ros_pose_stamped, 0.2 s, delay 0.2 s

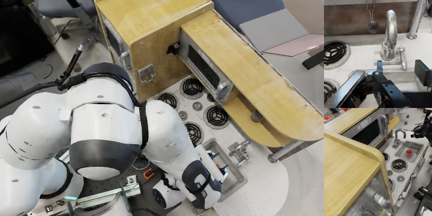R 561 -226 173, 87 3 -49, 3 -100 -1, 52. Camera 231 -318 1149, 23 38 -90, 86 -51 0
pose: {position: {x: 0.5614, y: -0.2263, z: 0.1726}, orientation: {x: -0.864, y: -0.010, z: -0.504, w: 0.013}}
gripper: {position: 0.0519}

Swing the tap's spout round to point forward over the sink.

pose: {position: {x: 0.5544, y: -0.2240, z: 0.1825}, orientation: {x: -0.858, y: -0.023, z: -0.514, w: 0.013}}
